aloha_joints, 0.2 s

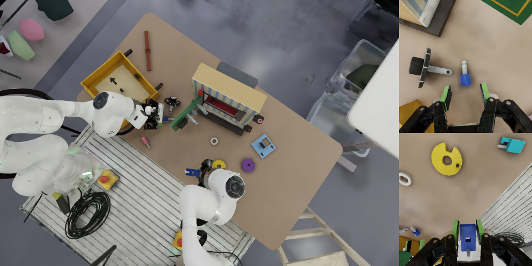R joints 26 -17 6 -146 28 131 77, 344 -120 114, -11 32 -94, -89 -45 -5, 30. L joints -83 -17 61 -158 -18 176 54, 443 184 45, 29 -42 -86, -82 -57 0, 52. Camera 361 -111 1267, 11 8 -99, 59 -81 0
[-1.450, -0.297, 1.059, -2.750, -0.316, 3.065, 0.942, 0.64, 0.450, -0.297, 0.105, -2.545, 0.496, 2.287, 1.352, 0.37]

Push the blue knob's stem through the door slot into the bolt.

[-1.450, -0.297, 1.059, -2.750, -0.316, 3.065, 0.942, 0.64, 0.452, -0.316, 0.118, -2.553, 0.574, 2.305, 1.467, 0.00]
